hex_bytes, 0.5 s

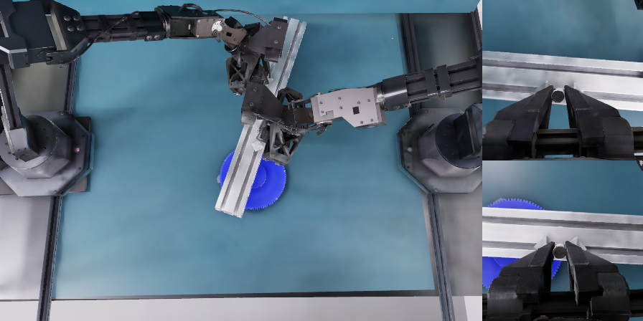R 46 857 311, -46 88 11, 23 0 97, 10. L 60 855 446, 53 84 -11, -22 1 -97, 10. Camera 954, 0 96 28, 100 0 0

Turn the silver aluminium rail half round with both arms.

92B87F8B15977FFBEFFFF8DA83189356A804B71FFF
